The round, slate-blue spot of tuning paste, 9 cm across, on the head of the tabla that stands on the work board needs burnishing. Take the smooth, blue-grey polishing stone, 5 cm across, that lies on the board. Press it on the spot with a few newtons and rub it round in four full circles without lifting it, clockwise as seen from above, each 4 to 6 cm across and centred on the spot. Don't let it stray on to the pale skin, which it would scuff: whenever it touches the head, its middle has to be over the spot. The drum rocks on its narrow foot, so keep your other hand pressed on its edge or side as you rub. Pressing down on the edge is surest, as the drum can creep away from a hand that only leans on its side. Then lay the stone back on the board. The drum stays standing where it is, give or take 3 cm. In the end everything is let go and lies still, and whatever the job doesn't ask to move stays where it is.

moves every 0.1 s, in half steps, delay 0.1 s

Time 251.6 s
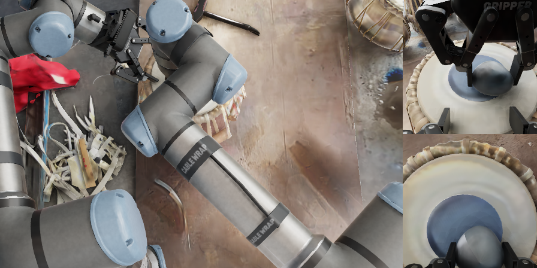C575 R485765354501600504466505406055 L477765362575562477466506406070

R508498541
R518498542
R522498539
R530498530
R538498523
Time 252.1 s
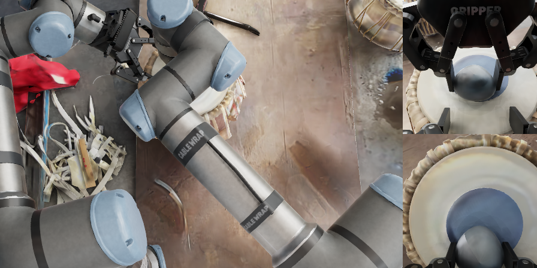C575 R486764360501600504466505406055 L477765362575562477466506406070

R545498516
R544498512
R546498500
R545500490
R544500480
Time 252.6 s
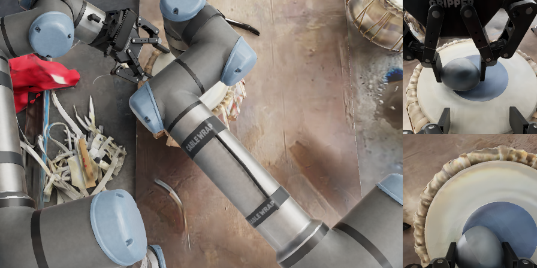C575 R492764363501600504466504406055 L477765362575562477466506406070

R541500476
R532500469
R523500462
R516500457
R510500456
